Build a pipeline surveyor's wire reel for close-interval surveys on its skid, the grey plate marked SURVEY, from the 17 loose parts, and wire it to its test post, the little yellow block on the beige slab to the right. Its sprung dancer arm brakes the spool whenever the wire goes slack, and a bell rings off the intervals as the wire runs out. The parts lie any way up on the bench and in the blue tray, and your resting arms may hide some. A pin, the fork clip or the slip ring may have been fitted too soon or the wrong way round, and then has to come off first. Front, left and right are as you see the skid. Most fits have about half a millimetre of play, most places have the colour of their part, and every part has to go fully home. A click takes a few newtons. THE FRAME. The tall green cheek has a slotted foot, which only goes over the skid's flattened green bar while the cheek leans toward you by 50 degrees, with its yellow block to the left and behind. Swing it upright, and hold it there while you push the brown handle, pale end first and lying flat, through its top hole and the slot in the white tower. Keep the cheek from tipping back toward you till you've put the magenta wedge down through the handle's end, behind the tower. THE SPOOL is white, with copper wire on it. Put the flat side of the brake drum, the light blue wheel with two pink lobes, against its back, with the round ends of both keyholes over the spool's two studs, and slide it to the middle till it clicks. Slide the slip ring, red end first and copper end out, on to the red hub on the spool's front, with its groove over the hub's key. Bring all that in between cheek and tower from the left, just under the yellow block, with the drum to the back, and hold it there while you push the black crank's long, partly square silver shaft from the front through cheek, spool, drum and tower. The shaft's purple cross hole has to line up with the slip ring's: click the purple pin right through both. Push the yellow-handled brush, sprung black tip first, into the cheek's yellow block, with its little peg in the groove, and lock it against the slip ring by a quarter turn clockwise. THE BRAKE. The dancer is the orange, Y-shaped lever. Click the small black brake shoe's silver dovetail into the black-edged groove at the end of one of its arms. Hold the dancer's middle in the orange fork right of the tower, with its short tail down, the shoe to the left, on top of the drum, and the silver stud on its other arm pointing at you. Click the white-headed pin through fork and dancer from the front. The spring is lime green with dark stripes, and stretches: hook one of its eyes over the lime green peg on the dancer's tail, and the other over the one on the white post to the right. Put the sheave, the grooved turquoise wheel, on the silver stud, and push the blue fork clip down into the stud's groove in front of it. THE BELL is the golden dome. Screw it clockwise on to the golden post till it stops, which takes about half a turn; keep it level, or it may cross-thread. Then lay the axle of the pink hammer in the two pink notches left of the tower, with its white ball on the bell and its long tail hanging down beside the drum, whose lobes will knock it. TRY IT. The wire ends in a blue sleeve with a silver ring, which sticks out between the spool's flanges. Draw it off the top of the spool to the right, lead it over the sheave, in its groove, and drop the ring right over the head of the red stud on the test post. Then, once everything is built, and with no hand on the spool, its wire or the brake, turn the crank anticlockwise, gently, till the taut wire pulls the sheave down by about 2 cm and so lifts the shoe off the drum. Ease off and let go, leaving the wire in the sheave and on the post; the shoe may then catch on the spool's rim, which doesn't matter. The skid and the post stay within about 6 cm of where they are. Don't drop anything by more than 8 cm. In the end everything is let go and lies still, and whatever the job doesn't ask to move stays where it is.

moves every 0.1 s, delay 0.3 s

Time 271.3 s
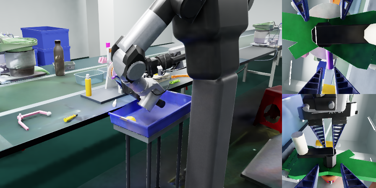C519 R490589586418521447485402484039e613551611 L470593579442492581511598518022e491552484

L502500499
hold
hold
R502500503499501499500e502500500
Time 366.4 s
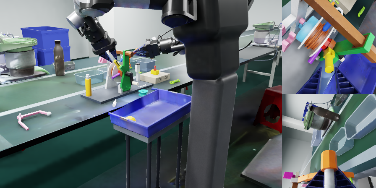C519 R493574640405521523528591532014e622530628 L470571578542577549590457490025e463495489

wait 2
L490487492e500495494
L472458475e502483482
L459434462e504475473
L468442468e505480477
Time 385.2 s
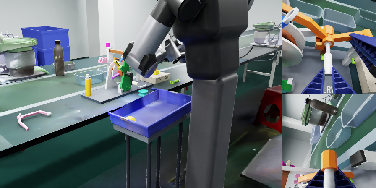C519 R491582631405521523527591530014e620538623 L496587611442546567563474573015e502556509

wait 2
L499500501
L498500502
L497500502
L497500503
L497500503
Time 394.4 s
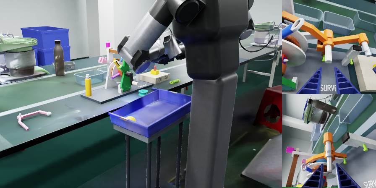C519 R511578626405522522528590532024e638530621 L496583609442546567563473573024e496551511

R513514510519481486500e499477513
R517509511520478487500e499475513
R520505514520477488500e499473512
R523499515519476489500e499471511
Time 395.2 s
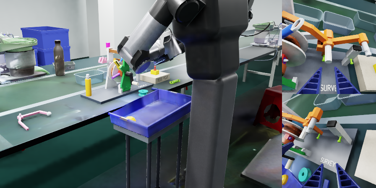C519 R525586632416552486515547587024e638511630 L496583609442546567563473573024e496551511

R516480507509484499500e501481502
R512484505506488500500e500486501
R507489503503493501500e500491501
R503496502e500497500
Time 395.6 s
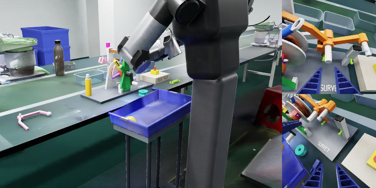C519 R533578636424559472490531594024e638502632 L496583609442546567563473573024e496551511

hold
hold
hold
hold
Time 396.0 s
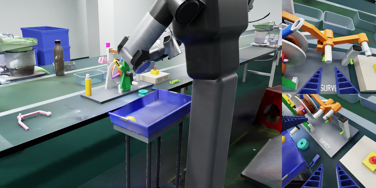C519 R535575637426560470484528595024e638500632 L496583609442546567563473573024e496551511

R504507502503496499500e497502501
R515527508511486495500e491509504
R530549515518475490500e483517506
R544560520519469487500e476520507
R552559522517467484500e473519507
R550547521513471484500e474515506
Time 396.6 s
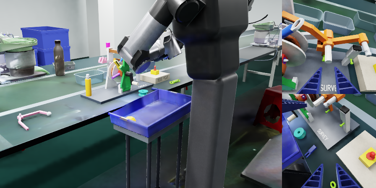C519 R542587639437570465466516593024e634503634 L496583609442546567563473573024e496551511

R532526515507481490500e482508504
R513509507503493496500e492503502
R502502502
hold
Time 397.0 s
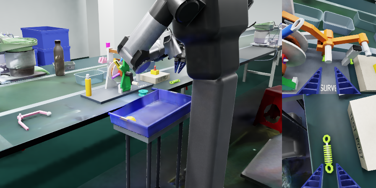C519 R560605646467586460435510575024e626509636 L496583609442546567563473573024e496551511

hold
hold
R498504498501500500507
R497508496502500501507
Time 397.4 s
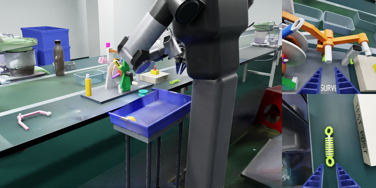C519 R562606647470587461432510573024e625510636 L496583609442546567563473573024e496551511

R496511493501499501508
R497511493
R497511493
R498511495
R497512495
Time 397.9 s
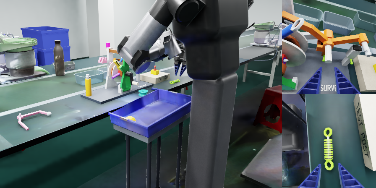C519 R560610645469587462432507573034e624511636 L496583609442546567563473573024e496551511

R497511495
R497511495
R497511495
R499507497
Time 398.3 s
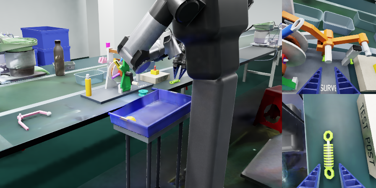C519 R558614644469587462432507573034e623514635 L496583609442546567563473573024e496551511

R501503499500500500466
R501501500501500500466
R500500499500500500481
R501500499500500500484
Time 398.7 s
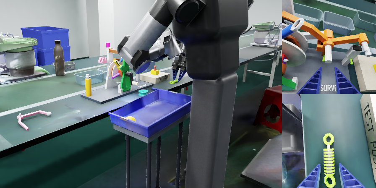C519 R558617642469587462432508573020e622516635 L496583609442546567563473573024e496551511

R501501500500500500484
R501500500500500500484
R501494500
R500488500
R499485500
R497485500
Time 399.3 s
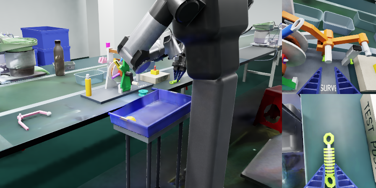C519 R558617642469587463432507573017e623515635 L496583609442546567563473573024e496551511

R498485500
R498484500
R498484500
R498486500
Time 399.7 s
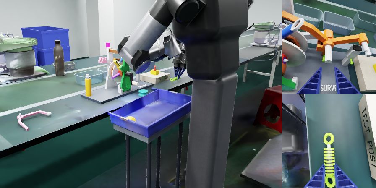C519 R558611642469587462432508573017e624512636 L496583609442546567563473573024e496551511

R498491500
R498496501
R498498500
R498499500
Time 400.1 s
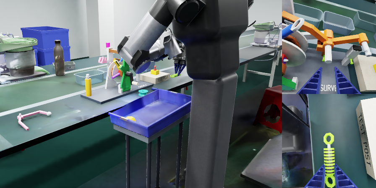C519 R558606642469587463432507573017e626509636 L496583609442546567563473573024e496551511

R498499500
R498499501
R498499501
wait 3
L503496503499500499500e500497507
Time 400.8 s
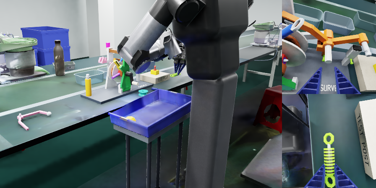C519 R558606642469587463432507573017e626508636 L496583609442546567563473573024e496551512

L510486512497501498500e499490521
L520472522496503498500e500481537
L526465524495505498500e502475543
L527467518495505499500e503475538
L519476511497503500500e503482526
L508489505e502492511
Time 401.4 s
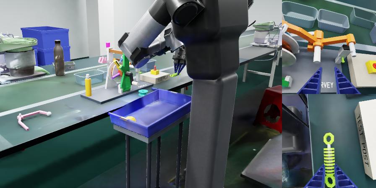C519 R558606642469587463432507573017e626508636 L502577614446552566565476572024e496547520

L500497502
L499500500
L500500500
hold
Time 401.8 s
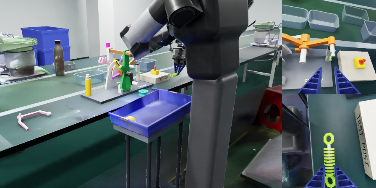C519 R558606642469587463432507573017e626508636 L509569617448554566568479571024e496540530

L499501500498501500500e499499501
L495506500494502501500e497496502
L487510501490503502500e494493503
L482514500486504502500e492490504
L479516498483505501500e491487504
L478515497481506500500e490485505
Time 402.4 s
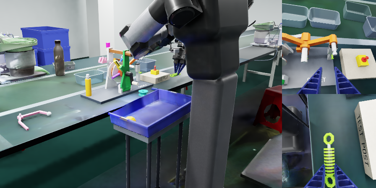C519 R558606642469587463432507573017e626508636 L508571617450558564570484570024e496539530

L478512497481507498500e489482506
L481508496482508495500e489481505
L484504496483508493500e489481504
L489500497486508491500e490481504
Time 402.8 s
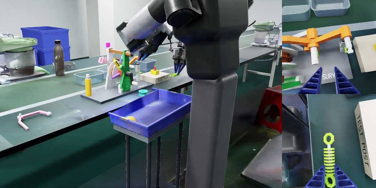C519 R558606642469587463432507573017e626508636 L500579615455574550576503564024e492534532

L493495499490508490500e490482503
L496492500492508490500e492484502
L499490501495507491500e494486502
L500491502497504493500e495489501
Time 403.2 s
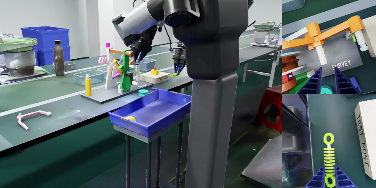C519 R558606642469587463432507573017e626508636 L496580613473590535586507550024e487526534

L500494502499502496500e498493501
L500497502e499498500
L499499500
hold
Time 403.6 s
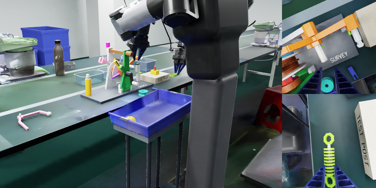C519 R558606642469587463432507573017e626508636 L496577613485594531590500543024e485521534

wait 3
R498500498501499502490e502500499
R490499495502499507490e507501498
R483498492504498513490e514502495
R477493488505498518490e520502493
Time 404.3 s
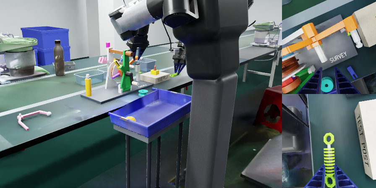C519 R557606642468587463432506573017e627509635 L496577613485594531590500543024e485521534

R474487487507498520490e523500491
R474482488509499521490e523499490
R476477489509500520490e522497490
R482476490508500516490e519496491
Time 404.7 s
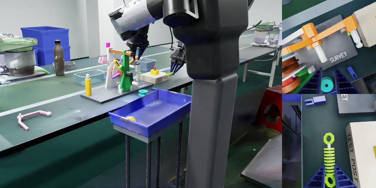C519 R547603639448580469431483570017e633509633 L496577613485594531590500543024e485521534

R487479493507500513490e514496493
R493487496504500508490e509497495
R499496498e503499498
hold
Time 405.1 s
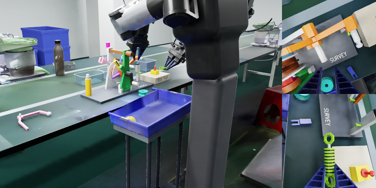C519 R539594636431568477438459567017e640508630 L496577613485594531590500543024e485521534

hold
hold
hold
hold
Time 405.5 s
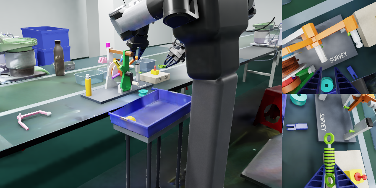C519 R538592635428566479440455566017e642509629 L496577613485594531590500543024e484521534

hold
R498503499502500501490e500503500
R492509495505499505490e500513497
R485517488509497509490e501527492
R481522483513497513490e502538486
R477519480517498516490e503544479
R478516478519501517490e504547472
R479507477520503517490e504546466
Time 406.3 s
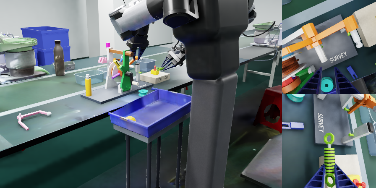C519 R531597632420558485445438555017e642518625 L496577613485594531590500543024e484521534

R483499478520505516490e504542463
R489493483519508514490e503535462
R493490486516509512490e502529464
R497490489512508508490e501521471
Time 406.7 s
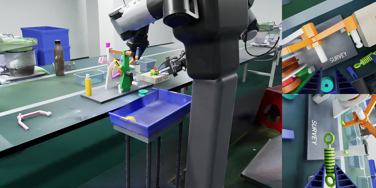C519 R523600625409540501462414535017e644533615 L496577613485594531590500543024e484521534

R500494494507505504490e501512482
R500498497502502502490e500505493
hold
hold
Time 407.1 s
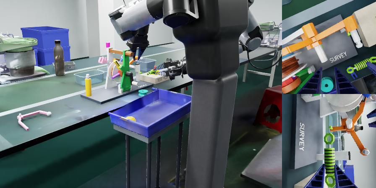C519 R521595620405524519480404517017e645544602 L496577613485594531590500543024e484521534

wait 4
R493502502e494505499
R477508509e480515499
R458512515501501500490e463524498
R447512515e453526497
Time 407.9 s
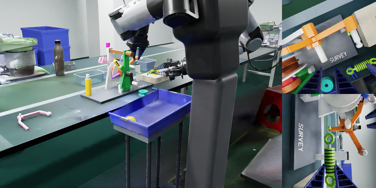C519 R520596620405523520480403517017e641547600 L496577613485594531590500543024e484521534

R449509509e454521497
R465505505500499500490e468512498
R485502503e486504500
R498501503
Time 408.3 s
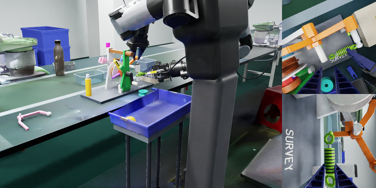C519 R503600624405523521480403516017e630554599 L496577613485594531590500543024e484521534

hold
hold
hold
R500501502
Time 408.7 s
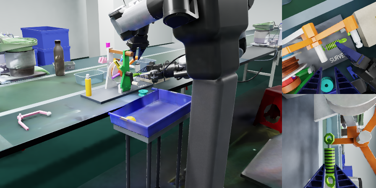C519 R496601625405523520480403516017e623556599 L496577613485594531590500543024e484521534

R499501503
R498500503500499499490
R498500503
R498499504500499499490
R497500503
R497499504
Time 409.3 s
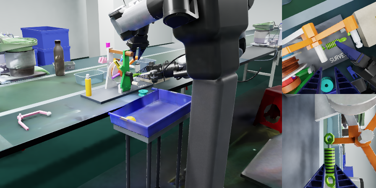C519 R496601626405524519479404516017e623556599 L496577613485594531590500543024e484521534

R497500503
R498500502
R497500501
R497500502
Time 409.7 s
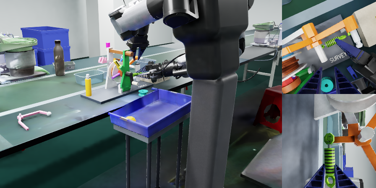C519 R495601627405524518478404516017e622556600 L496577613485594531590500543024e484521534

R497500502
R498500502
hold
hold
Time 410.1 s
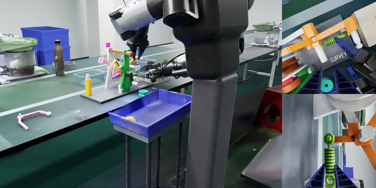C519 R494601628405524518478404516017e621556601 L496577613485594531590500543024e484521534

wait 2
R501500498500506501490
R503500496500512501490
R503501494499510500490
R504500499499505500490
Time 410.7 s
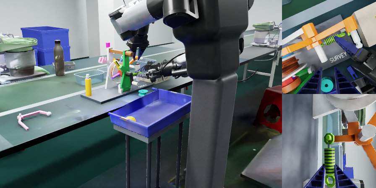C519 R494601629405524522479403516017e621557599 L496577613485594531590500543024e484521534

R505500501499503500490
R505500502500503500490
R503500501
R503500502
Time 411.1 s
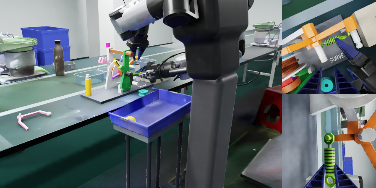C519 R495601628408524531481404519017e621559594 L496577613485594531590500543024e484521534

R504501503
R505501504
R505500505
R505500505
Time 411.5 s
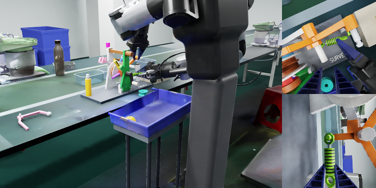C519 R496601627408524532482404519017e621559593 L496577613485594531590500543024e484521534

R505501505
R505501505
R505501505
R505501505
